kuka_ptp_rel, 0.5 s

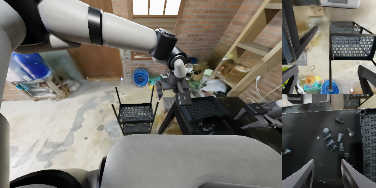R joints -59 117 -77 -109 12 -32 -61, 240 -411 951, -2 35 -94, 100 5 0, 39. L joints -96 31 -80 -118 0 -8 -75, 329 -75 1023, 0 0 -100, -7 100 0, 89. Torso joints 600. Base. Camera 64 61 1326, 69 -1 -73, 0 -100 2

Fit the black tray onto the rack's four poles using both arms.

R: GRIP(40.5)
SET_base({forward 25.0, left -0.8, turn_left 0.13})
